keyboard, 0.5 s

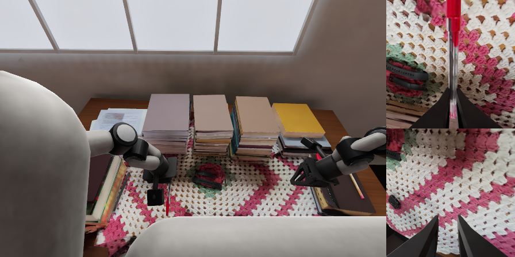R 323 541 293, -45 89 9, 89 45 7, 21. L -77 577 316, 23 97 7, -97 22 3, 7. Base. Camera 672, 0 72 69, 100 0 0

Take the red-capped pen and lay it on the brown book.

R> a63 r3 w1 q3 j7 z6 L> d42 r8 w4 q5 l10 x7
